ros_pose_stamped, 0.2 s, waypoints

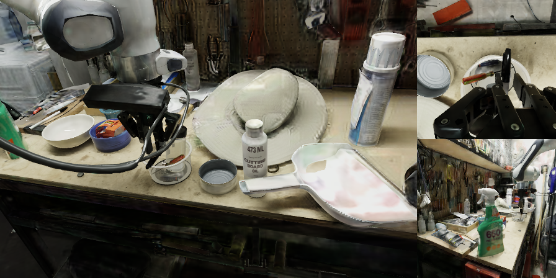R 429 -347 89, -2 2 -100, 1 100 2, 23. Camera -25 -627 449, 79 27 -56, 27 -96 -8
pose: {position: {x: 0.4286, y: -0.3469, z: 0.0887}, orientation: {x: -0.004, y: -1.000, z: -0.008, w: 0.013}}
gripper: {position: 0.0232}

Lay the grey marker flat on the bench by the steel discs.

pose: {position: {x: 0.4306, y: -0.3462, z: 0.0774}, orientation: {x: -0.004, y: -1.000, z: 0.002, w: -0.001}}
gripper: {position: 0.0237}
